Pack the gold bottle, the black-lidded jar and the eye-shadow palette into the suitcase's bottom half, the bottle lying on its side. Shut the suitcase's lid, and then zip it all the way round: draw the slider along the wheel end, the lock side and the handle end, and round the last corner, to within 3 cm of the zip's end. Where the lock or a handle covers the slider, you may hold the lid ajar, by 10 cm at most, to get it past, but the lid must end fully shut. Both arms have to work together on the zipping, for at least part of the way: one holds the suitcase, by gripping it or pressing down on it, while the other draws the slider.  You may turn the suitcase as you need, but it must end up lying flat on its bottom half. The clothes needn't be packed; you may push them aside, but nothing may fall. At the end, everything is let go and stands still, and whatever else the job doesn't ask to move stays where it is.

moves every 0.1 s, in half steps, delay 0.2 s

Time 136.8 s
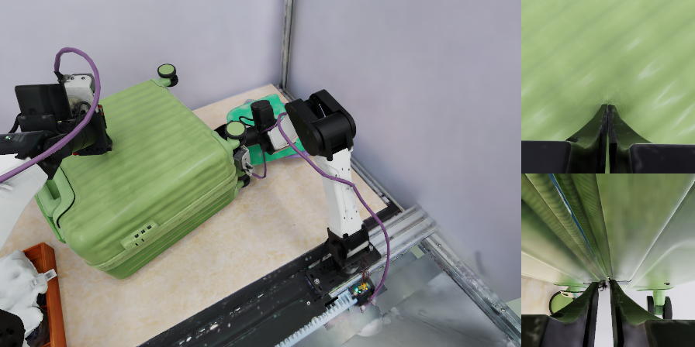C553 R459656400404509474490400502012 L411621369491556582600502509000

R547478437514482512500 L509532480483502497500
R545476441514484512500 L509532480483502497500
R545474445514486512500 L512532479483502497500
R543472449514488512500 L509532480483502497500
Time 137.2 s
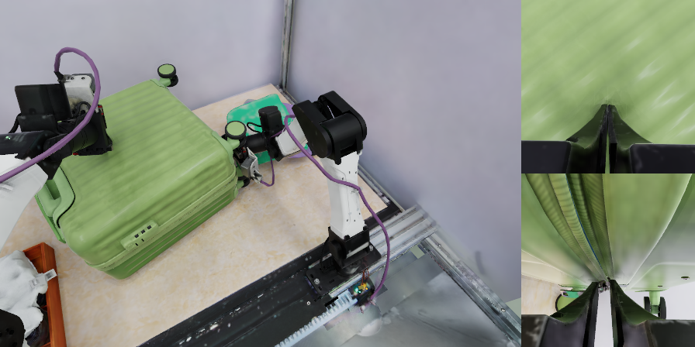C553 R465656394404509474490400501012 L411621369491556582600502509000

R543472453514492515500 L509532480483502497500
R539474455514494515500 L509532480483502497500
R536476461515496513500 L511532481483502497500
R533476461514496512500 L509532480483500497500
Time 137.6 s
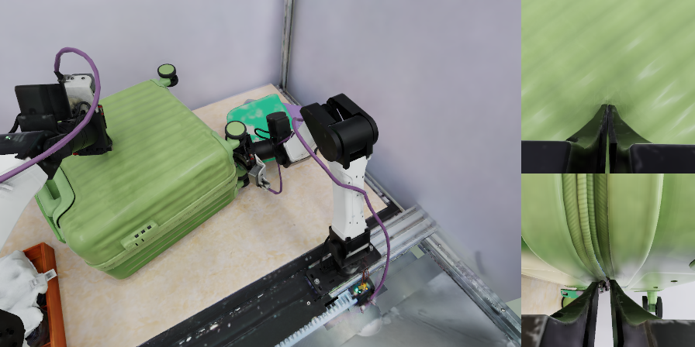C553 R471656388404509475490400501012 L411621369491556582600502509000

R533476461513496510500 L509532480483500497500
R534482457511496509500 L509532480483502497500
R536486454508494507500 L509532480483502497500
R535490455508494507500 L509532480483502497500
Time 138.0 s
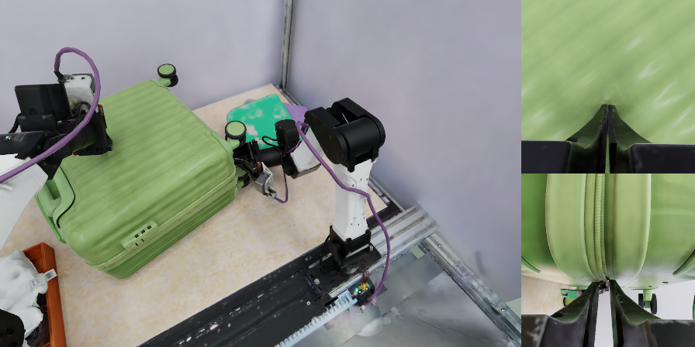C553 R475656382403508477492400501012 L411621369491556582600502509000

R531494458506492506500 L511532481483502497500
R527492465508492507500 L511532481483502497500
R523492467508492507500 L509532480483500497500
R522490469509492508500 L509532480483500497500
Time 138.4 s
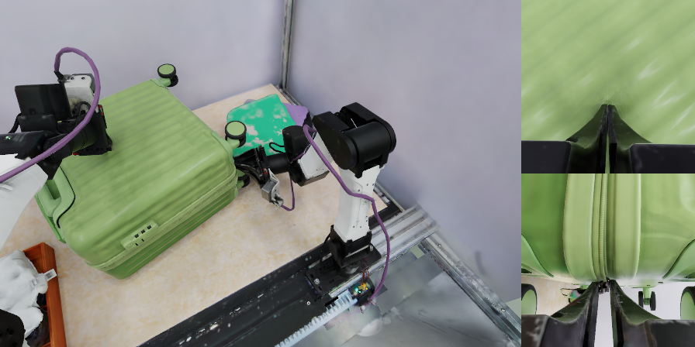C553 R480656377403508479491400502012 L411621369491556582600502509000

R521490471509492508500 L509532480483502497500
R520492470509492508500 L509532480483502497500
R517492470508492507500 L509532480483502497500
R516498472506494506500 L512532479483502497500
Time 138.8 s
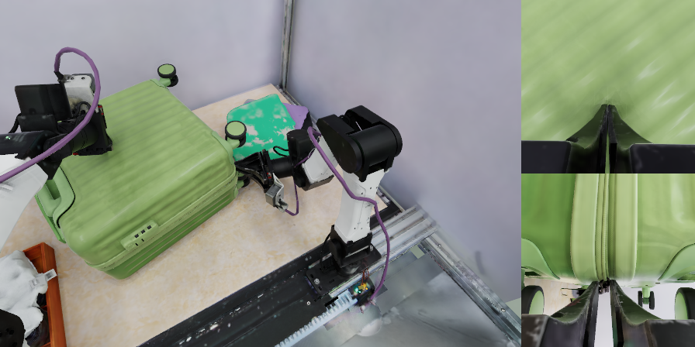C553 R483656374403508479491400502012 L411621369491556582600502509000

R513502473504494505500 L512532479483502497500
R510502478504494505500 L509532480483500497500
R507500483502494504500 L509532480483500497500
R507500488501494503500 L509532480483500497500
